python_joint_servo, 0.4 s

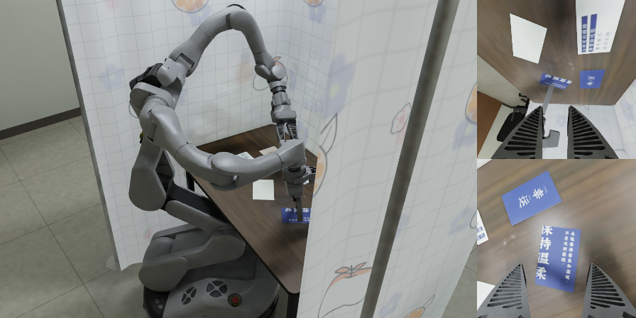R joints 2 -44 -78 -88 148 -57 -63, 526 -100 52, 11 20 -97, 21 -96 -17, 119. L joints -70 14 -160 -116 59 45 43, 485 119 202, 23 -74 -63, 92 38 -12, 46. Camera 433 -1490 1227, -9 82 -56, 99 10 0
right.servo_j([0.033, -0.772, -1.370, -1.530, 2.586, -0.992, -1.098])
right.gripper.move(0.119)
left.servo_j([-1.227, 0.250, -2.787, -2.029, 1.031, 0.789, 0.746])
left.gripper.move(0.046)

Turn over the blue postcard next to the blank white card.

right.servo_j([0.166, -0.676, -1.554, -1.434, 2.670, -0.918, -1.108])
left.servo_j([-1.188, 0.256, -2.785, -2.078, 0.964, 0.840, 0.722])
left.gripper.move(0.039)
